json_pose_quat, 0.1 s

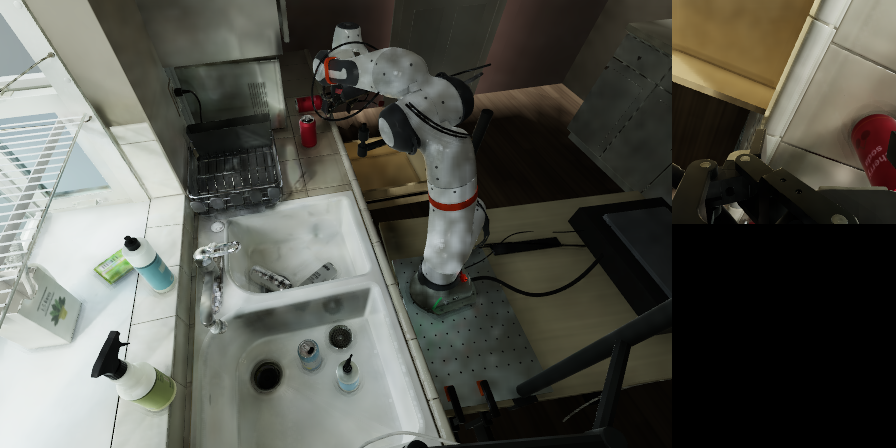R 221 -636 138, 5 -11 -99, 90 44 0, 88. Camera 398 486 900, -9 -61 -78, -99 15 0
{"arm": {"position": [0.221, -0.636, 0.138], "rotation": [0.050, 0.528, 0.847, -0.032], "gripper": 0.088}}

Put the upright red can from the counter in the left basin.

{"arm": {"position": [0.304, -0.641, 0.167], "rotation": [0.061, 0.609, 0.789, -0.053]}}
